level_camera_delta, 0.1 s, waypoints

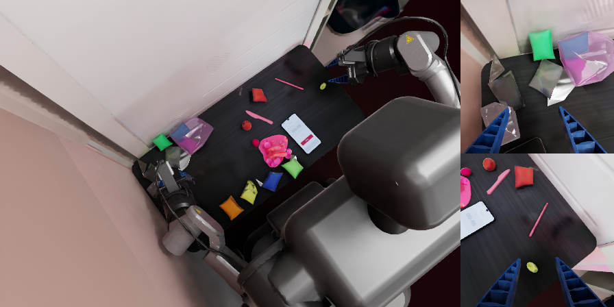R 332 1122 455, -62 79 2, -9 -9 99, 44. L -187 1148 112, -30 77 56, 89 1 46, 61. Camera 1243, 0 99 16, 100 0 0

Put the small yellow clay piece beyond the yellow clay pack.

R507538505501450479499 L500500500499500501501
